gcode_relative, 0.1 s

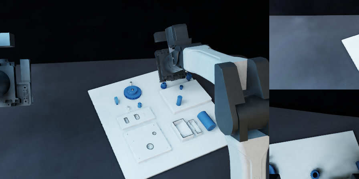R 533 -180 65, 66 9 -75, 13 -99 0, 33. L 338 243 220, 72 -3 -69, -3 -100 0, 74. Camera -119 3 709, 69 -8 -72, -10 -99 1

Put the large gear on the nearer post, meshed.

T1 G91 G1 X2.6 Y0.4 Z-3.8 A0.0 B0.0 C0.0 S34.3
